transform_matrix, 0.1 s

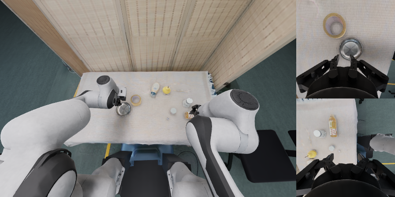R 329 -255 306, -2 2 -100, -100 4 2, 85. L 499 241 120, 1 0 -100, -100 -6 -1, 38. Camera 223 -11 875, 38 3 -92, 5 -100 -1
right matrix: -0.038 -0.999 -0.020 0.329 -0.999 0.038 0.020 -0.255 -0.019 0.020 -1.000 0.306; gripper: 0.085
left matrix: 0.064 -0.998 0.006 0.499 -0.998 -0.064 0.000 0.241 0.000 -0.006 -1.000 0.120; gripper: 0.038

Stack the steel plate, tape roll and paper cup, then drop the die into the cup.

left matrix: 0.069 -0.998 0.008 0.515 -0.998 -0.069 0.001 0.241 0.000 -0.008 -1.000 0.100
